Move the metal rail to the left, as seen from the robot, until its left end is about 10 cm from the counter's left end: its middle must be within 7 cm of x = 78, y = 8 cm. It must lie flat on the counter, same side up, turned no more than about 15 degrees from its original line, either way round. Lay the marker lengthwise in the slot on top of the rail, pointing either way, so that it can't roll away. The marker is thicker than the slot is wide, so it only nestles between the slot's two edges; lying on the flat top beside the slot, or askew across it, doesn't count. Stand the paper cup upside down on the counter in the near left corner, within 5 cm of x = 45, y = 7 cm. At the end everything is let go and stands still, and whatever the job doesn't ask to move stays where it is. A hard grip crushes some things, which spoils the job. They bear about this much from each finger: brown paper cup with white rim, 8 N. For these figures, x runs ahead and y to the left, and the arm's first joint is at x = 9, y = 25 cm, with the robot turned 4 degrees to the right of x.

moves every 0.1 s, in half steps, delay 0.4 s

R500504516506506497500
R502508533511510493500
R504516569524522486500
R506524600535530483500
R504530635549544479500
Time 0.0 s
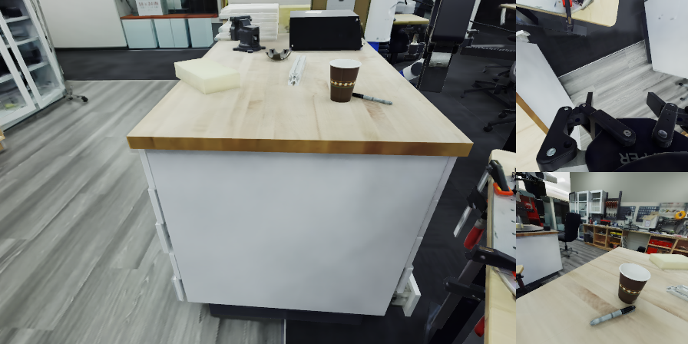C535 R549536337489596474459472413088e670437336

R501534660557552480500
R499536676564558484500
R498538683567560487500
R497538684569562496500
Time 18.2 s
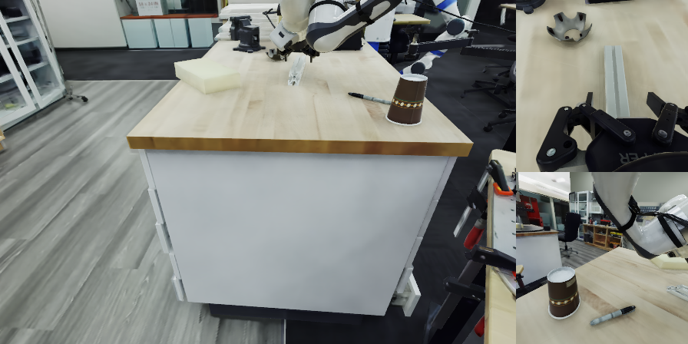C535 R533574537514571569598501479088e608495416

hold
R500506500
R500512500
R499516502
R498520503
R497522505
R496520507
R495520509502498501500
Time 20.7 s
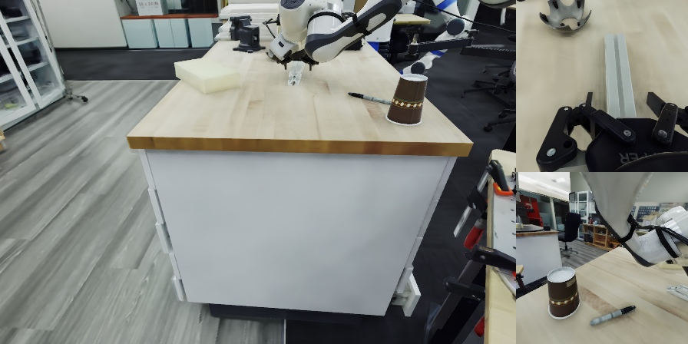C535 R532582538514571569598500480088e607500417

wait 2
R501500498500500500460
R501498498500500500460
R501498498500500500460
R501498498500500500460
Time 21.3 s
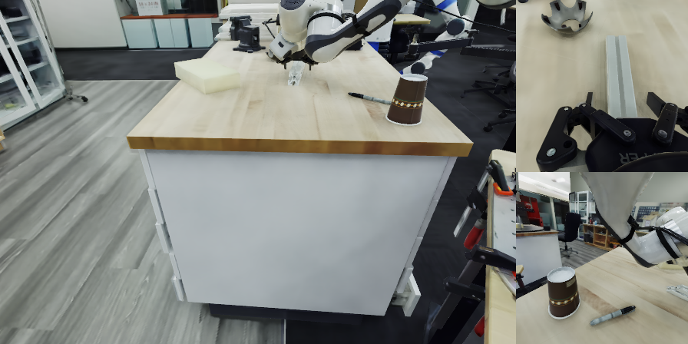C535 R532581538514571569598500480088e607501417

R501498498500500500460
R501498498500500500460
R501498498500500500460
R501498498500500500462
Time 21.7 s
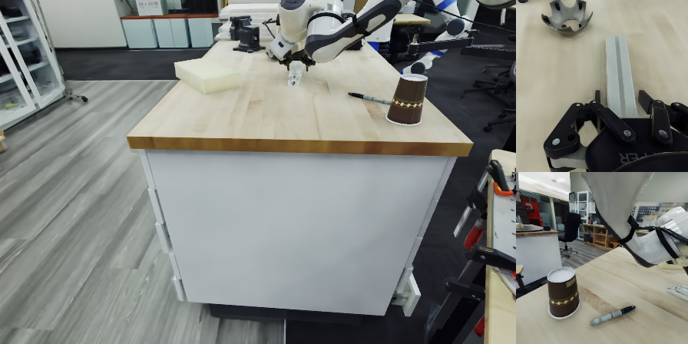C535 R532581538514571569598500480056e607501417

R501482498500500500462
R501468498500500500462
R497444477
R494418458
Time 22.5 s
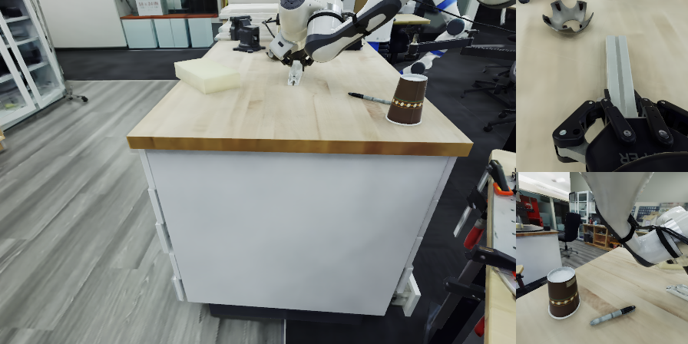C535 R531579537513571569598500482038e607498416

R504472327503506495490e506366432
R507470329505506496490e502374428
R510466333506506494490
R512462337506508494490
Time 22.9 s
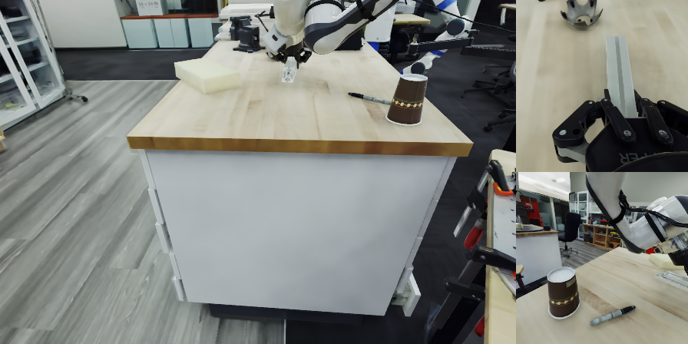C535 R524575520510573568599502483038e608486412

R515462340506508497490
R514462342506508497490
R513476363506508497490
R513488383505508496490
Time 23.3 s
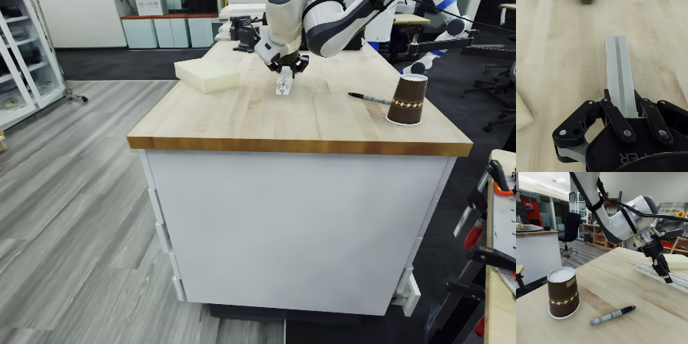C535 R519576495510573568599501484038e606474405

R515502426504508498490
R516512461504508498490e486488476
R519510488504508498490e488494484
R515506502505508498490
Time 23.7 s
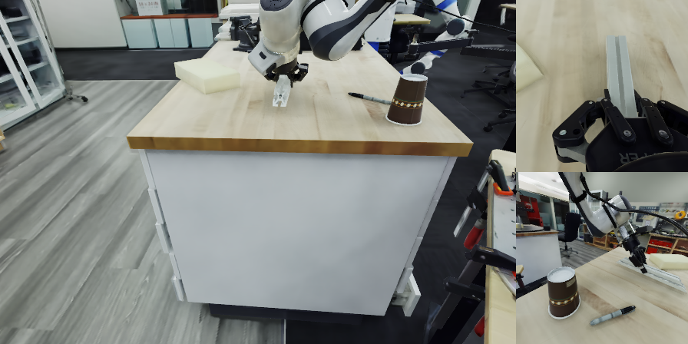C535 R516577474511572568599501484038e604467398

R510502503504508500490
R504500500503506502490
R504498500502506501490
R504498500502506501490
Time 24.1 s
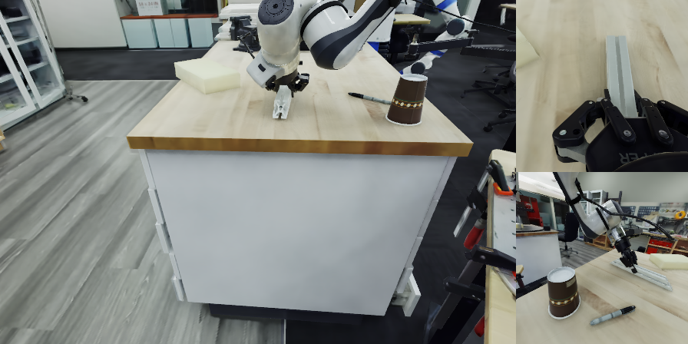C535 R517581469512572569599499483038e602466396

hold
hold
hold
hold
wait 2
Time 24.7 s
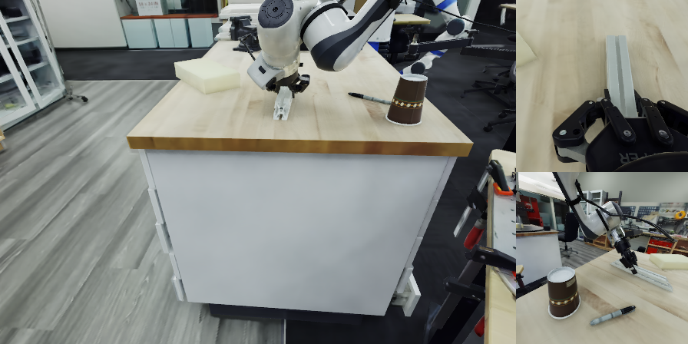C535 R517581469513571569598499483038e602466396

hold
hold
hold
hold
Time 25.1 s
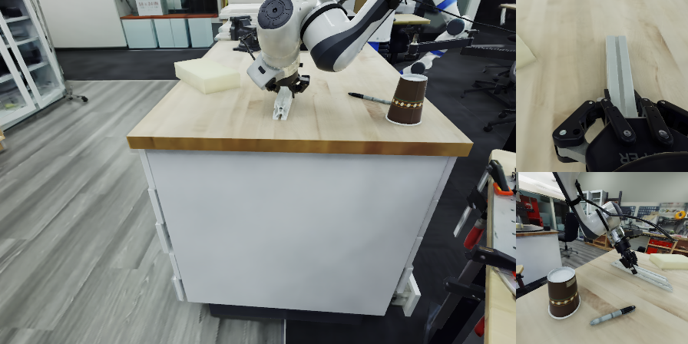C535 R517581469513571569598500481038e602466395

hold
hold
hold
R497498501500498500520
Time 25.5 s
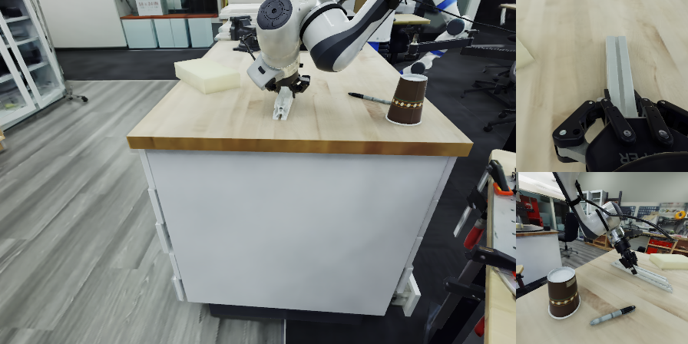C535 R518581469514571569598500480038e601466395

R497496501500498500520
R498480499497498501520
R498466499493498501513
R505434496487502502500
R508406493480504503500
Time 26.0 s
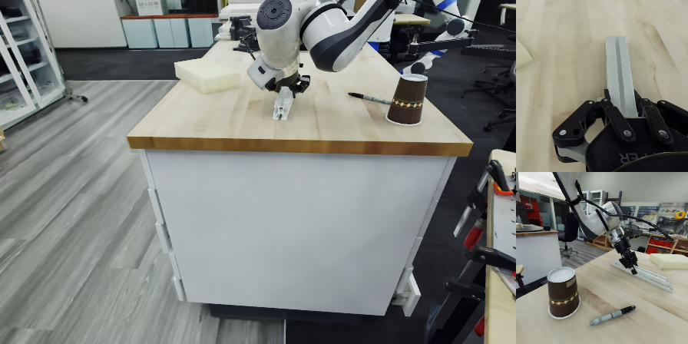C535 R518581469514571569598500480044e602466395

R538404494475528507500
R566414494473552508500
R587452492473572510500
R593486491475580511500
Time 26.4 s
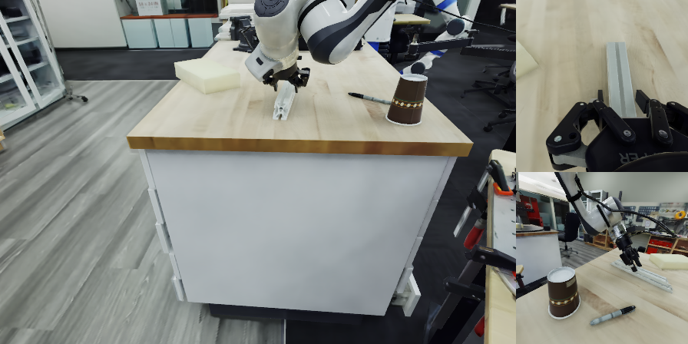C535 R517574469515574566597501477058e603463394

R594510492478588515500
R594520493481592517500
R592522497485594519500e519506520
R590522500486596520500e524502518
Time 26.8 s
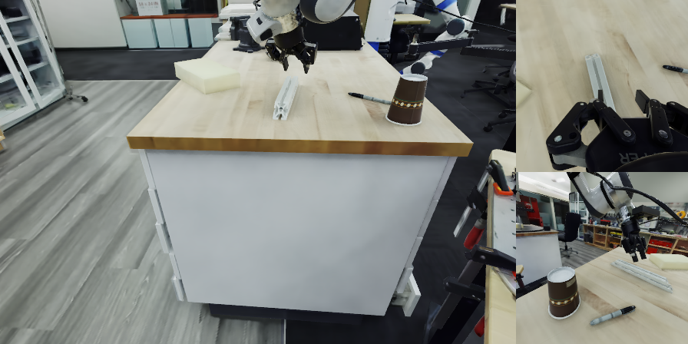C535 R528562468530582548585500447058e608458392

R591520501490596522500
R594514500493596521500
R597510500497596521500
R601506495500598521500
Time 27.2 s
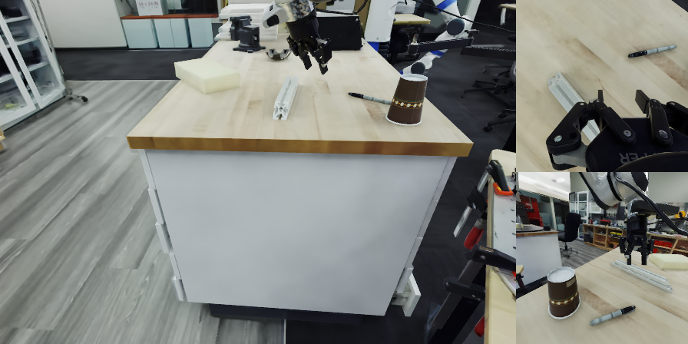C535 R542564467539589523551500414058e611458394

R604508490504598521500
R604508490508596523500
R601510488510590519500
R597508486512584516500
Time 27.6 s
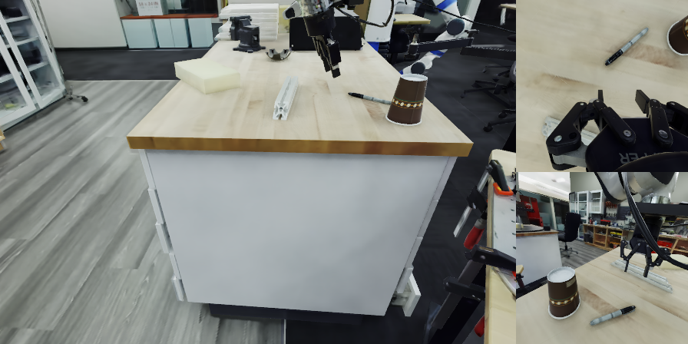C535 R554566467534594500504498400058e617456396

R580508485512566511500
R564506484511552509500
R547506483509536505500
R537506484508526502500
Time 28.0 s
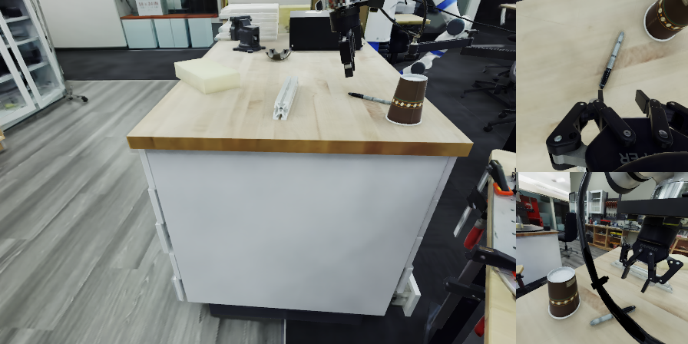C535 R566567468520597488458497409058e624452394

R528506488506516501500
R523506492504510500500
R519506495504506500500
R518506496
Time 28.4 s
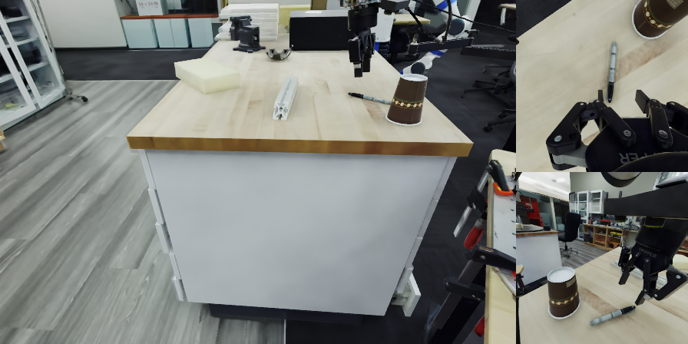C535 R572567467514598487439498421058e628448391

R518506496
R518506496
R518504496
R513502498
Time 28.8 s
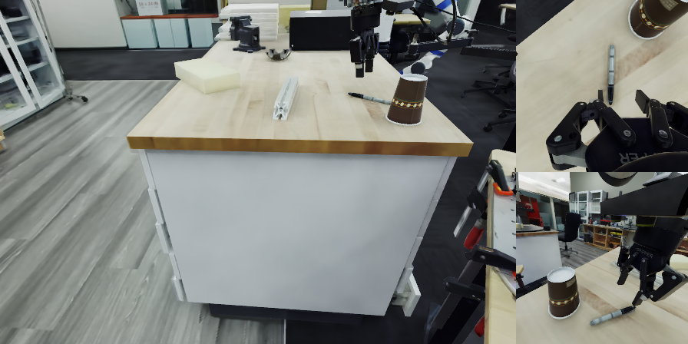C535 R573567466514598487437499422058e629447389

R505500498
hold
hold
hold
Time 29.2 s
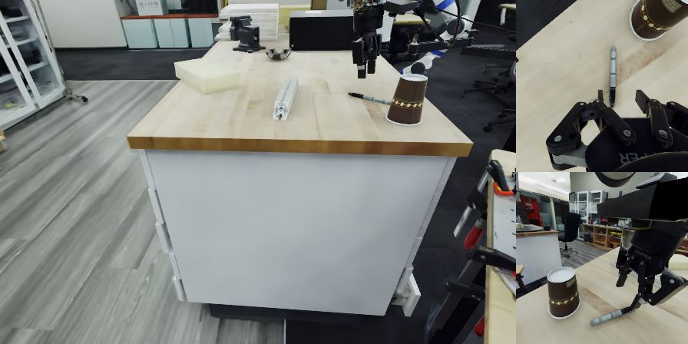C535 R575568466513598488436499423058e630446389

hold
hold
hold
hold
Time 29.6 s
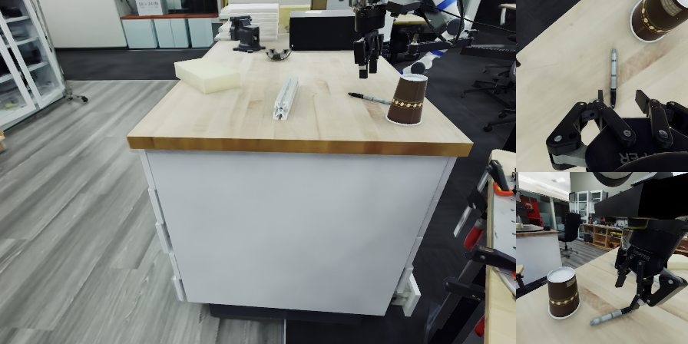C535 R575568466513598489436500423058e630446388

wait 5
R501518503
R501536503
R500564500
R500586500
R500586500
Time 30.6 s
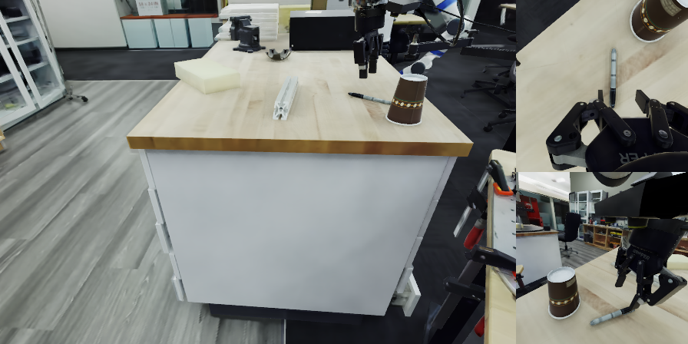C535 R575568466513598489436500423058e630446388

R502578501
R502556504
R502538504
R502522504
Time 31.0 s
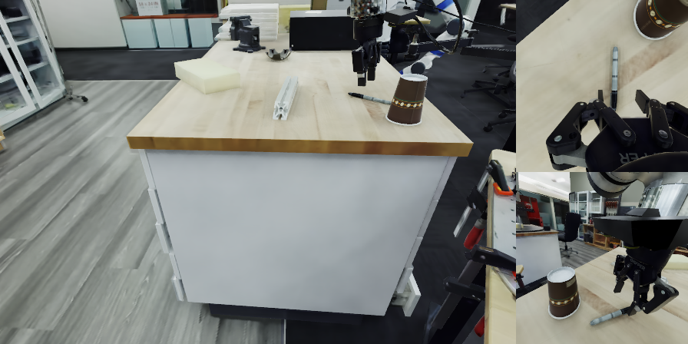C535 R575577465513598489436500423058e629448392

R502512504
R502506504
R502506504
R501506503
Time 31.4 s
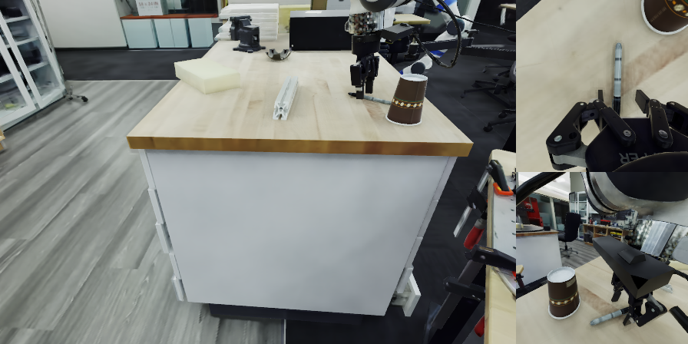C535 R576583465513598488436499423058e629451395

R501506503
R500504500
hold
hold
hold
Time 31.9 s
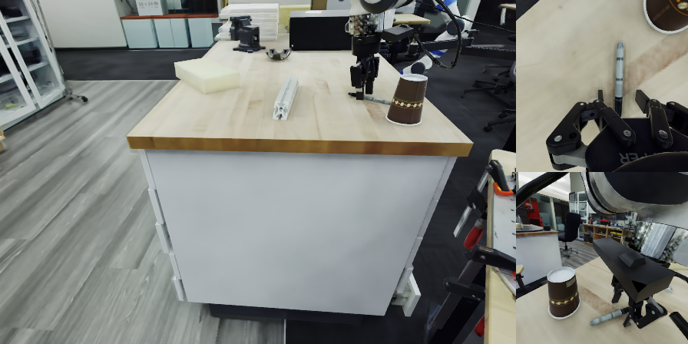C535 R576584466513598489436500423058e629451395

hold
hold
R500500500500498500460
R500498500500498500460
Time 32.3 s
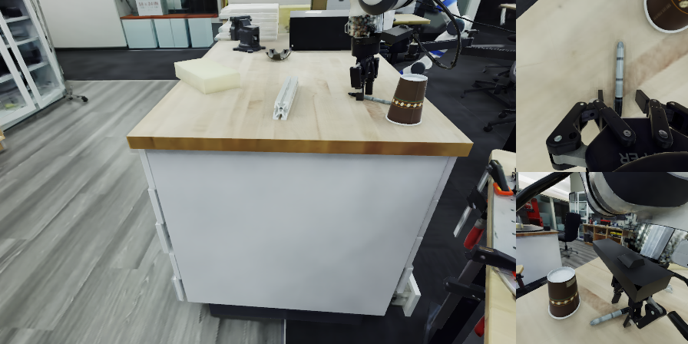C535 R576584466513598489436500423058e628451395

R500498500500498500460
R500498500500498500460
R500498500500498500465
R500500500500498500474
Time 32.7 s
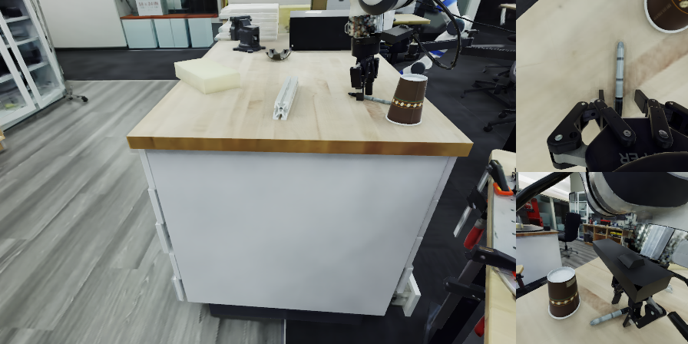C535 R576584466514598489436500423045e628451395

R503500499500500500484
R503500499500500500488
R503486499499496502488
R503470499499494502488
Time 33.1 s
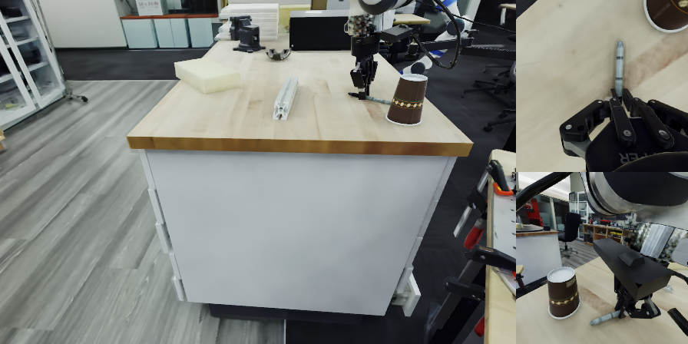C535 R575584466514598489436500423012e628451395

R498434499500484500490
R494400499500474500490
R471386495498452499490
R449386489497432498490
R427416486497416498490
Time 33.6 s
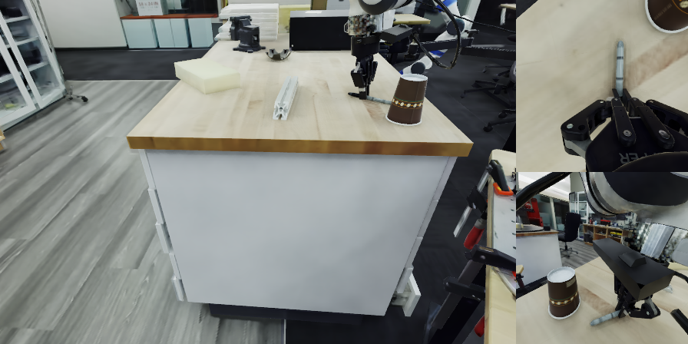C535 R575583466513599490438500421012e628450394

R416446487497408498490
R410472488497406498490
R405486492495404497490
R403494498495404497490
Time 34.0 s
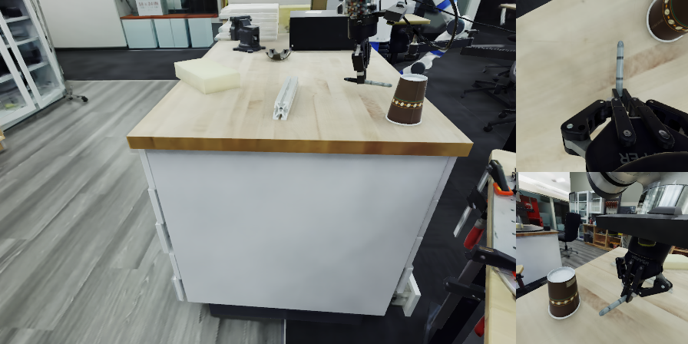C535 R569569466515599495464501407012e628448390

R399498500495404497490
R396498501495404497490e463530525
R395498503497404498490e463532525
R391496505497404498490
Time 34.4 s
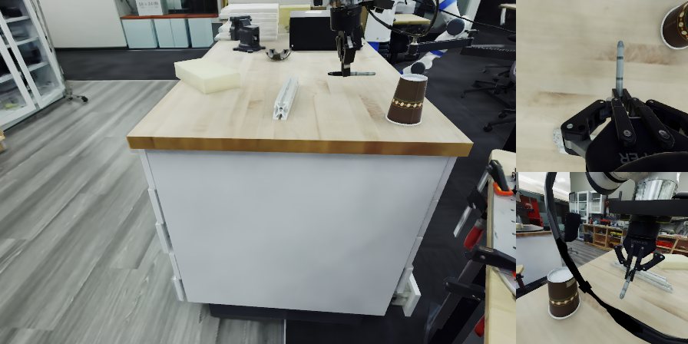C535 R555566464516599504512502401012e625448389

R389496506497404501490
R386498507497404501490
R386500507496404502490
R393508506496410502490
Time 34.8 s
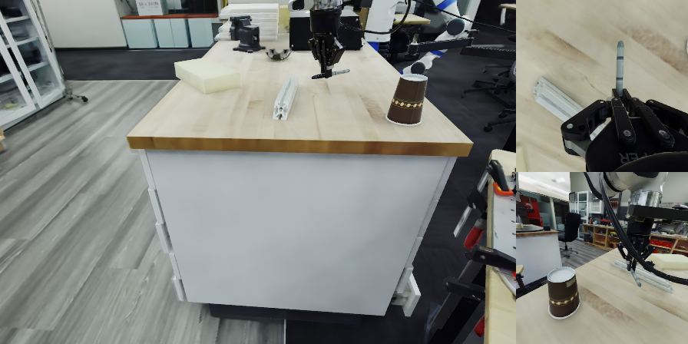C535 R541566463515598511558500418012e620451392

R399516507496418502490
R423530509496442502490
R442540509496464502490
R460538510496480502490
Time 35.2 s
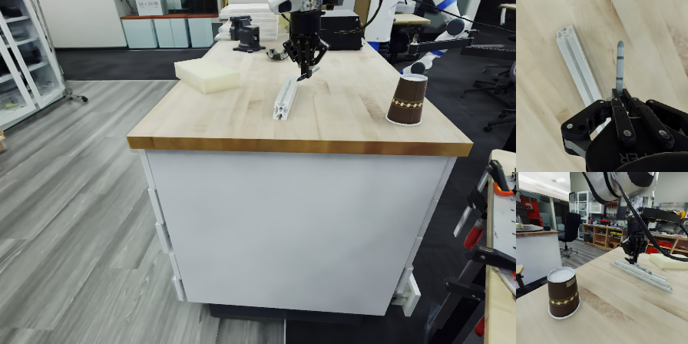C535 R527566462509598517589500455012e617455395

R470530508498490503490
R476518509498494503490
R479510509
R482502508
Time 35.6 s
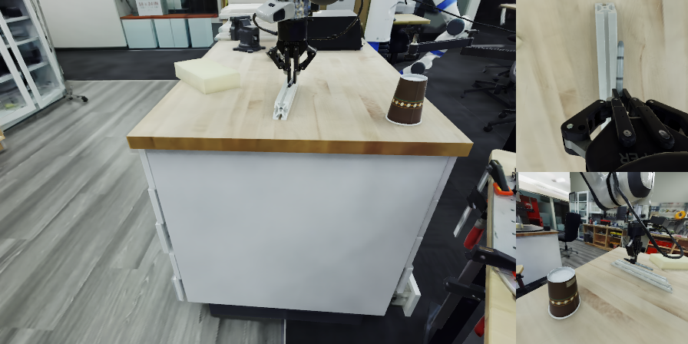C535 R520571462505598517597499477012e614460399

R483498509
R483496509
R484496507
R484496507
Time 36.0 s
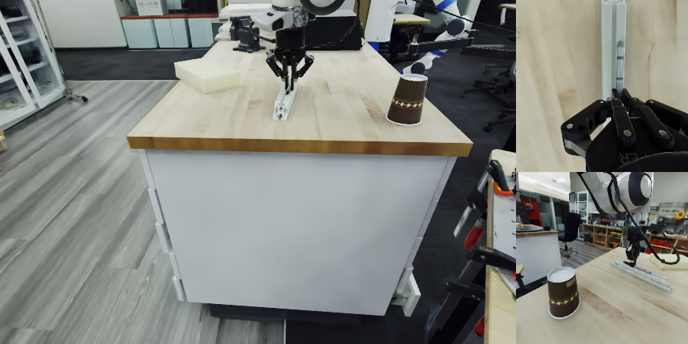C535 R519575462505598517598499479012e613463400

R484496507
R485496506
R489498503
R495500502
hold
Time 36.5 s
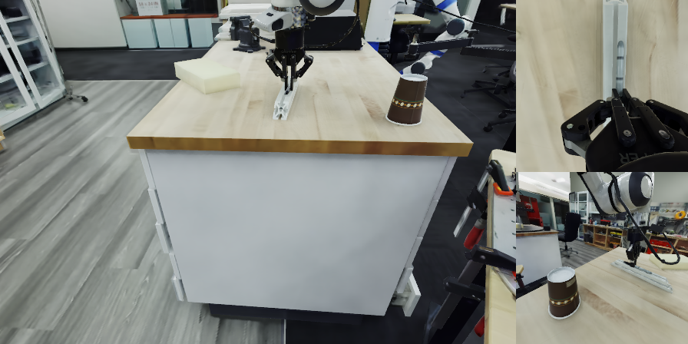C535 R518574463504598517598499480012e613463401

hold
hold
hold
hold
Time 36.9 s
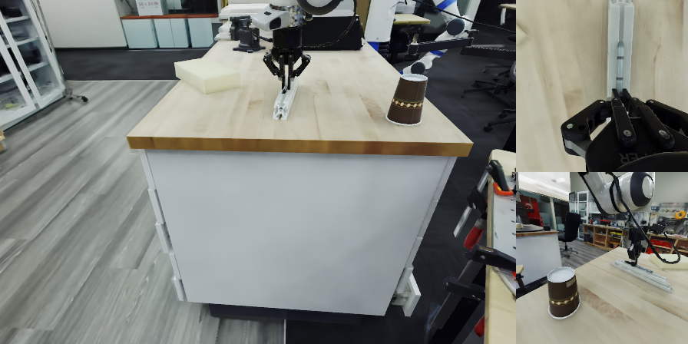C535 R516574464503598517598500480012e612464401

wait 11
R503496499500500500540
R503496499500500500540
R503496499500500500540
R503496499501500498536
R502484497501500498527
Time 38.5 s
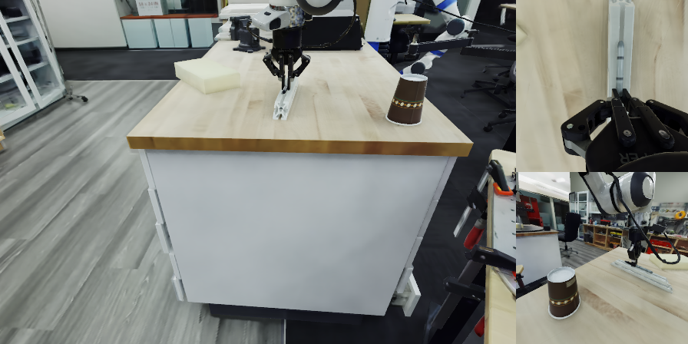C535 R516574463503599517598500480012e612464401

R503472495501500498518
R501444489500500500509
R499420486
R499404481
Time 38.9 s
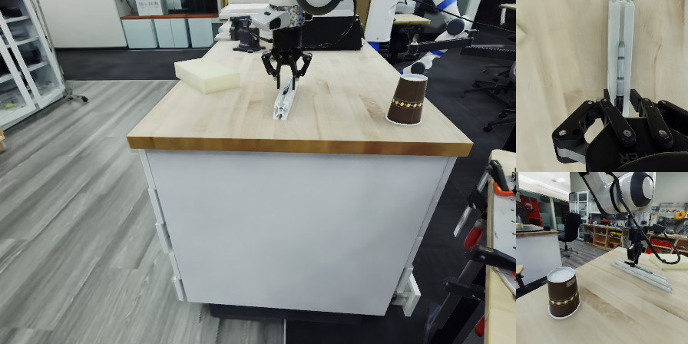C535 R516574463503599517598500480049e612463401

R500398479
R504416484
R507434488
R507460492
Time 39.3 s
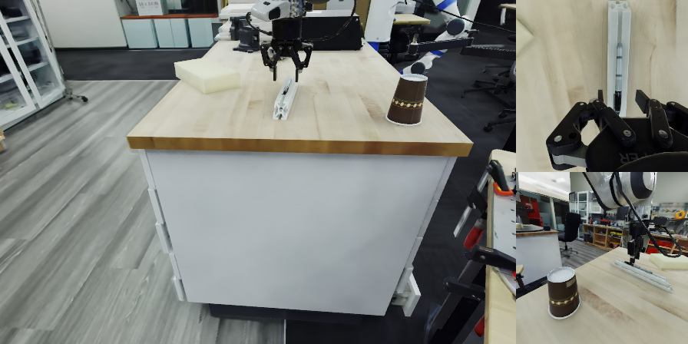C535 R515565462503599517598501480058e613460398

R506478497
R505492498
R504500500
hold
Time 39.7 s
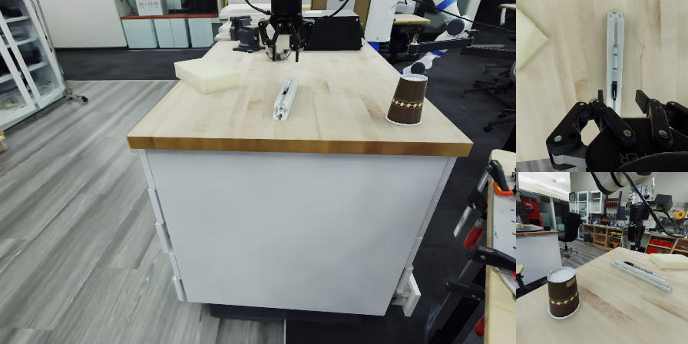C535 R515553460503598518598501480058e615455394

hold
hold
hold
R498504499
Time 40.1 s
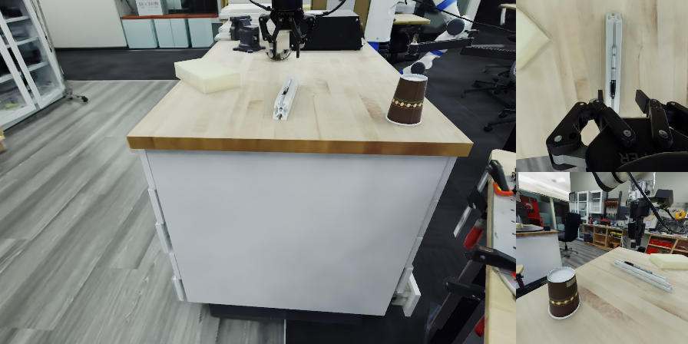C535 R516552460503598518598500480058e615455393

R497506498
R497506498
R498506499
hold
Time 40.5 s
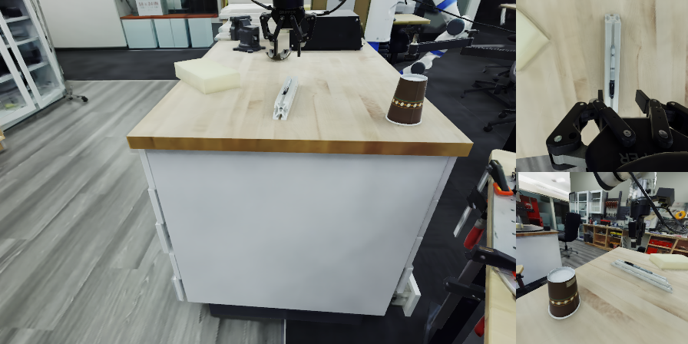C535 R516551460503599517598500480058e616455393

hold
hold
hold
hold
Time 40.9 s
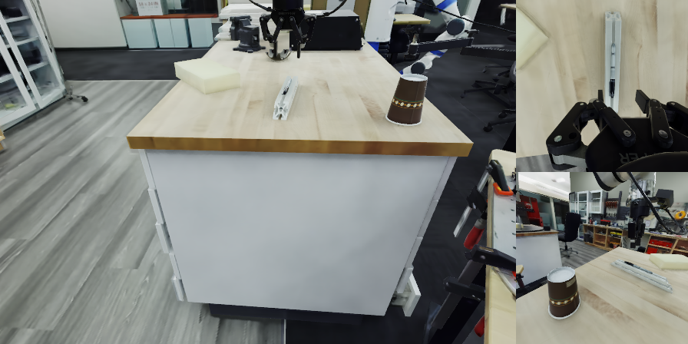C535 R516552459503599516598500480058e616455394

hold
hold
hold
hold
